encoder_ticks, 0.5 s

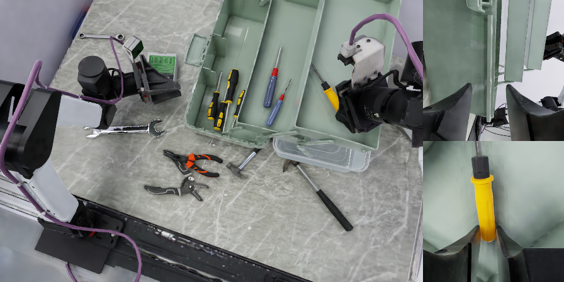R joints 12 111 115 -68 -15 -35, 422 -193 221, 36 34 -87, 76 -65 6, 18. L joints 8 118 42 65 63 -79, 396 188 109, 56 -82 -8, 3 -7 100, 40. Camera 160 16 763, 20 6 -98, 33 -95 1
2182,3314,3355,1276,1877,1651,18,2136,3390,2521,2793,2765,1146,40

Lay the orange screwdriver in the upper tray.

2168,3298,3333,1309,1869,1653,0,2136,3390,2521,2793,2765,1146,41
